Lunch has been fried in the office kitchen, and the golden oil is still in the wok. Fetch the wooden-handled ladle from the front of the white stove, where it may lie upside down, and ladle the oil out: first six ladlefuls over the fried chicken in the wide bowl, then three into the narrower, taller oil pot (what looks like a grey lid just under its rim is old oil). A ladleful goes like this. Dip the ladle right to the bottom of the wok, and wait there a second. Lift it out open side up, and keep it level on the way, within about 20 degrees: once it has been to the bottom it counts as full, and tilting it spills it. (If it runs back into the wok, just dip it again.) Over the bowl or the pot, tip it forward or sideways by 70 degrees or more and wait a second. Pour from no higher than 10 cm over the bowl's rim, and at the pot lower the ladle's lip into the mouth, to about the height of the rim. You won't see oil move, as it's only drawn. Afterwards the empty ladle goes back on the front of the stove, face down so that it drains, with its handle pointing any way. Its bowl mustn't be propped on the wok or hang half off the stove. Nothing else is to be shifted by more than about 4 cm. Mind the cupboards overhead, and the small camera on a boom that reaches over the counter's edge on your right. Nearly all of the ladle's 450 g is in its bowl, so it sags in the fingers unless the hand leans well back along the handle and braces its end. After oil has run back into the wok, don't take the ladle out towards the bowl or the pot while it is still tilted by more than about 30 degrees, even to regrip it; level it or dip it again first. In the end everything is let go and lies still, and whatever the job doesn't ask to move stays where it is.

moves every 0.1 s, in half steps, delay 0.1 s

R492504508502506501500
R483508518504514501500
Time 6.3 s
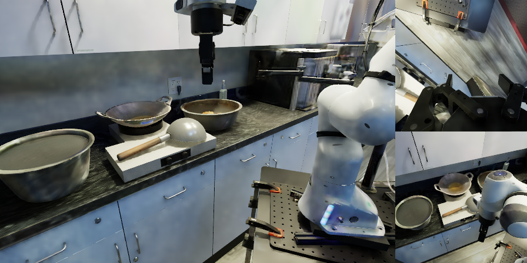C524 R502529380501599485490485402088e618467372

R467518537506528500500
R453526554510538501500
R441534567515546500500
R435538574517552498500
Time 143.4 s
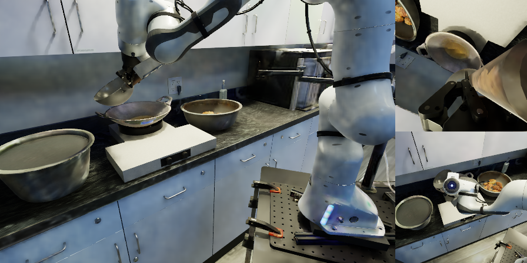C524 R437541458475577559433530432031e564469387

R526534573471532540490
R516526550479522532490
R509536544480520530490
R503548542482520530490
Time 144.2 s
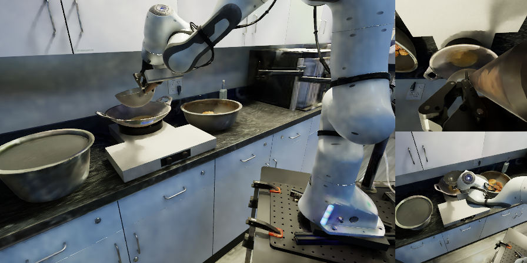C524 R444553474470580553414502448031e564470392

R488574528491510518490
R486568521493506517490
R486558515496502514490
R486552513499500512490
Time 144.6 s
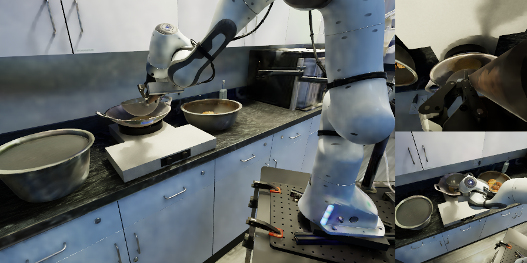C524 R445567477469580551411494454031e559473395

R487546511499500510490
R487538511499500510490
R487524509499500510490
R488518507500498508490
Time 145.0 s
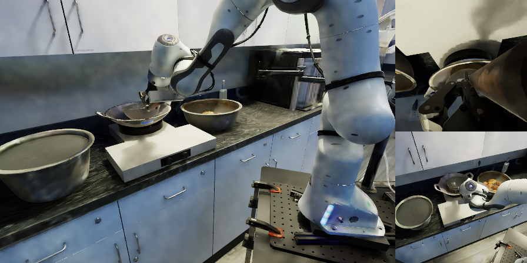C524 R445574478468580550411493455031e556474396

R488514505500498508490
R488516505500498508490
R488518505500498508490
R489520503500498508490
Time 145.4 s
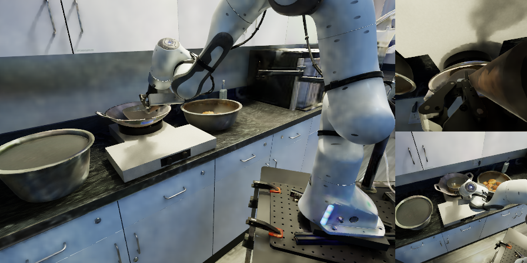C524 R445576479468580550411492455031e555475397

R489520503500498508490
R487514503500498508490
R489508501500498506490
R489506501500500506490
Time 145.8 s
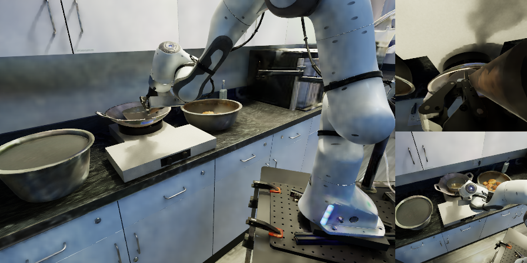C524 R444578479467580550411492455031e554476397

R491506502
R491506502
R491504502
R493504502
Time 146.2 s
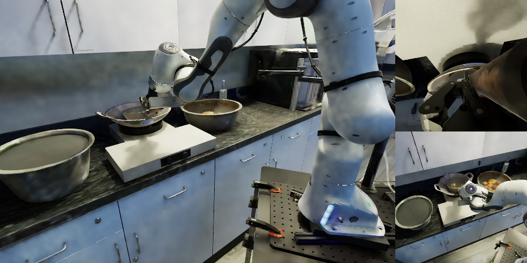C524 R444578479467579551411491455031e553476397

R493502502
R496500501
hold
hold
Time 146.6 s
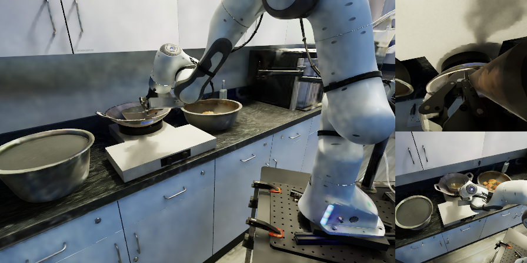C524 R443579479465579550411489455031e553477397

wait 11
R499494502
R499488502
R499482502
R500478500
R502476501
R504476499
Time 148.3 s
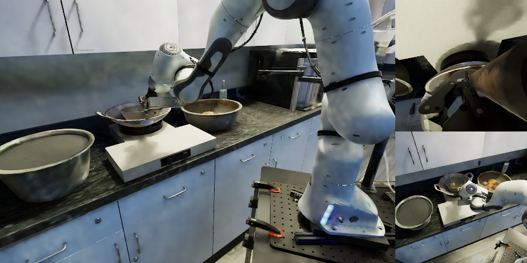C524 R442577479464578551412489455031e553477397

R507476498
R507478498
R509478496
R509480496
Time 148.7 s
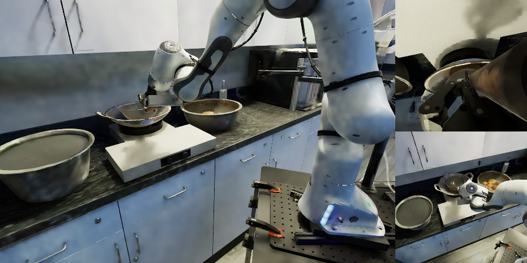C524 R442575480463578551412488455031e553476397

R509466496
R510454494497498495490
R507424487497498495490
R505400481497496495490
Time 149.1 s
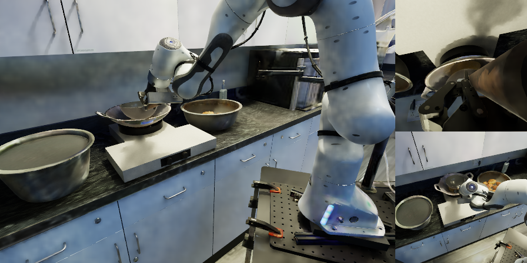C524 R442571480463578551412488455031e556475396

R497378458499492496490
R492366438499488496490
R486388420499484496490
R483416409499482496490
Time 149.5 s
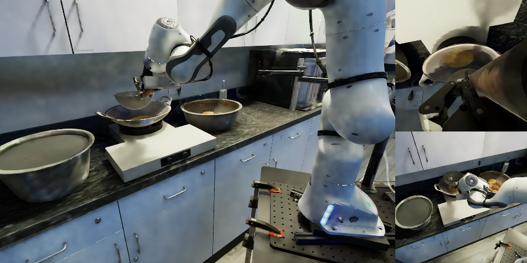C524 R439555475461577551413488452031e561471393

R479442406499482496490
R488470427497486495490
R487486424497484495490
R486492420497484495490
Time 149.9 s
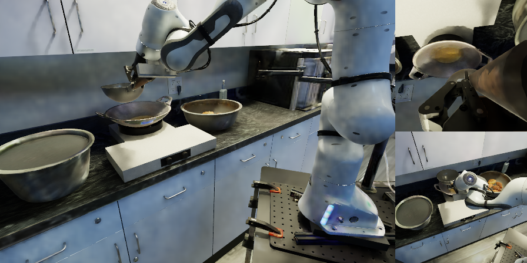C524 R434545464457576549417488445031e565469390

R481492408499480496490
R488494420499484496490
R487498416499482496490
R487502416501482496490
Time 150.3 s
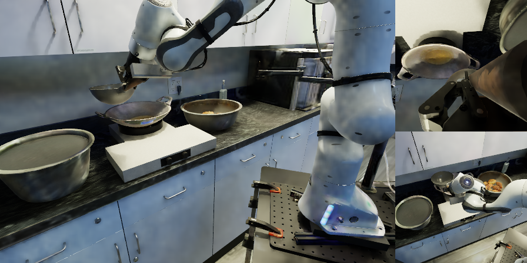C524 R429544453453576545421488439031e565469388

R483504409501480496490
R487504424501482498490
R484506421502482499490
R479510422504480499490
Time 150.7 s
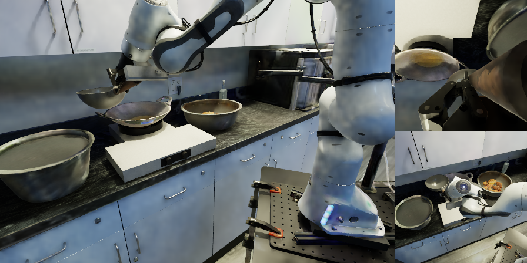C524 R425545442451576542426488434031e565469386

R473514414504478501490
R478514428502482501490
R474520427501482502490
R468524425501482502490
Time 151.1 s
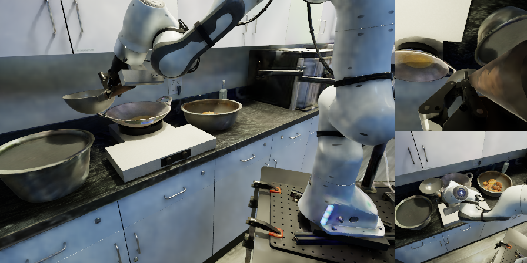C524 R421547430447576538432489427031e564469385

R462528417501480502490
R468524432501484502490
R465526431504484501490
R461524430506482500490
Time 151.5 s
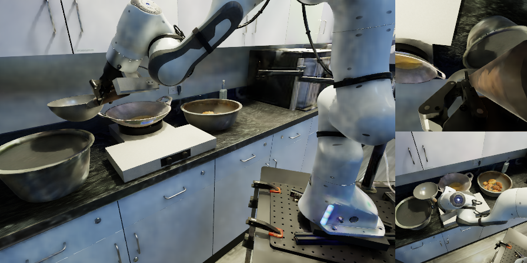C524 R417550421444575535438490422031e561470384

R452526423509478498490
R457518437506482500490
R452520438516478494490
R452522440524476488490
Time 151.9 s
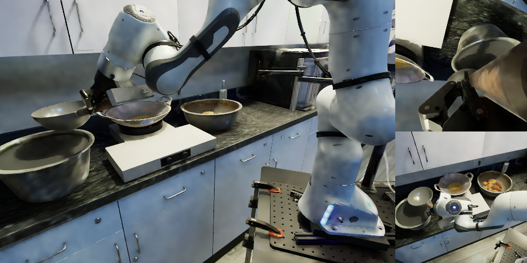C524 R412555410442575532447495416031e557471383

R460516456521480489490
R467512469527480484490
R474506483536480481490
R480500497544480474490
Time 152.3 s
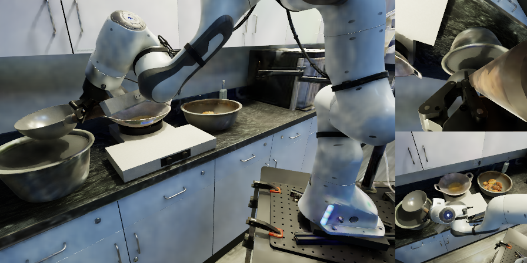C524 R408558403442574535456508410031e553473381

R485496502546480473490
R488492507547480471490
R489490510549480472490
R492486514549482472490
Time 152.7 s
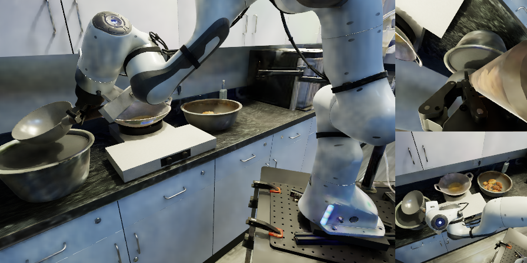C524 R407557403447572544466530411031e551475379

R493486517549482470490
R493484517549482470490
R493482519549482470490
R493480519549484470490
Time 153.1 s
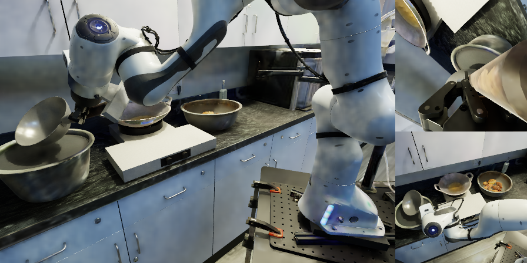C524 R407556406452566557482556419031e548476377

R493478519549484470490
R493476519549484470490
R493476517549484470490
R493474517549484470490
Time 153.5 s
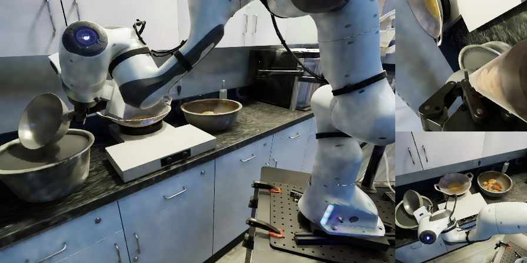C524 R406553408454558567497575434031e546477375

R493474517550484468490
R492476514545486471490
R493478513540490475490
R493480511535492478490
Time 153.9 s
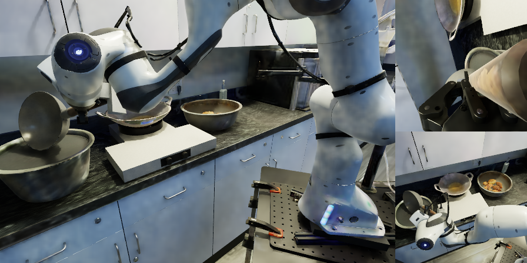C524 R405550409455549575513586451031e545479373

R493480511532492480490
R496484509524496486490
R498488508517498490490
R500490508512502493490
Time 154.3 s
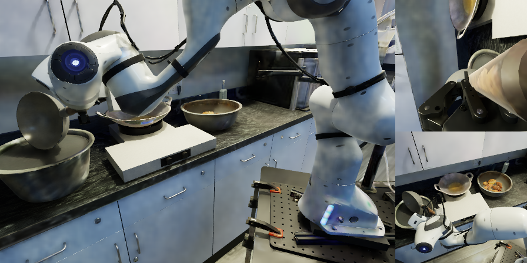C524 R404548409455544577521590461031e544479372

R502492507510502494490
R502492507507502496490
R500492506507502496490
R501494504507502498490
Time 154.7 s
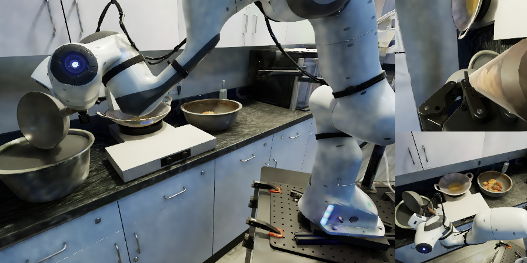C524 R404548410455543578522590463031e544480372

R499496502
hold
hold
hold
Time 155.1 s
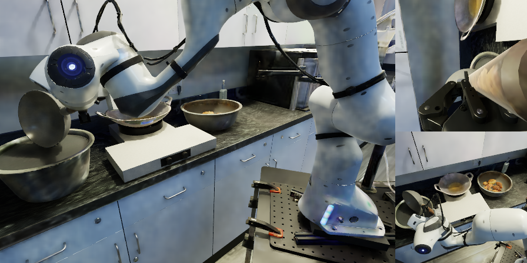C524 R404547410456542580522591465031e543480372

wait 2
R505494503493504502490
R509490506488508505490
R520482518479514511490
R533476525469522517490
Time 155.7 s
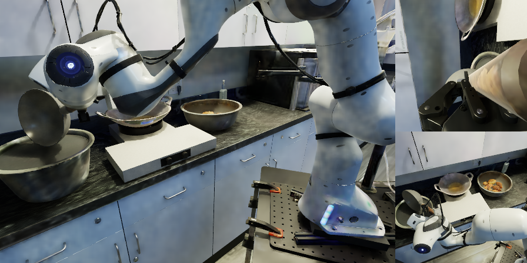C524 R404546411457542580520591463031e544480372

R546472539459528522490
R556468548456530526490
R562472556454532527490
R567478559453534529490
